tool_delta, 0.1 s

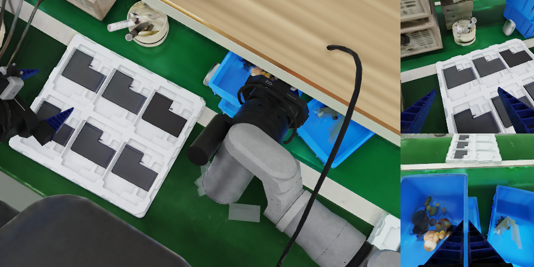R 174 915 271, 44 59 68, 84 0 -54, 7. L -287 934 254, 60 58 56, 68 0 -73, 103. Camera 1038, 0 98 18, 100 0 0

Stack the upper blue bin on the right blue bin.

R501513500498500502493
